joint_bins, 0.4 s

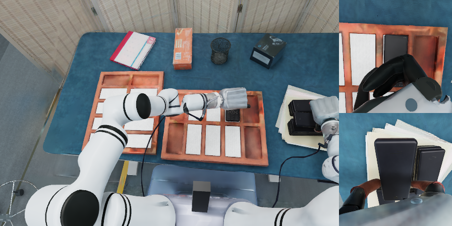R joints 45 -70 -15 -107 -31 79 -47, 370 -409 102, 7 -11 -99, 100 -1 7, 54, tips -6 85 130, -14 134 147, -18 83 83, -33 84 73, -48 86 62. L joints -90 -111 9 -40 89 40 -1, 438 -123 70, 17 -6 -98, 2 -100 6, 65, tips 12 82 131, 27 137 147, 33 80 94, 46 78 77, 62 74 66. Camera 3 2 889, 43 15 -89, 9 -99 -12

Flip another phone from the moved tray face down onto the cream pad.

136 113 125 137 146 131 105 81 128 128 128 128 128 128 128 128 128 128 128 128 128 128 128 131 121 123 128 120 124 168 186 128 128 128 128 128 128 128 128 128 128 128 128 128 128 128
